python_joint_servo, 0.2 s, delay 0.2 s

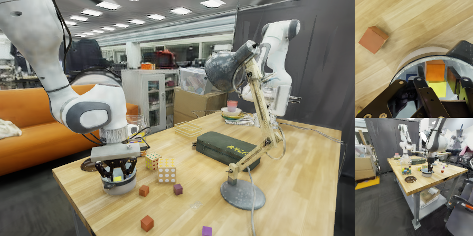R joints 4 29 -7 -133 12 163 -59, 507 -39 36, 0 0 -100, -70 71 0, 36. Camera 143 -477 440, 84 46 -29, 49 -87 1
arm.servo_j([0.062, 0.503, -0.115, -2.330, 0.203, 2.837, -1.036])
arm.gripper.move(0.036)

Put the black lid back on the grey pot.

arm.servo_j([0.063, 0.496, -0.117, -2.337, 0.201, 2.834, -1.035])
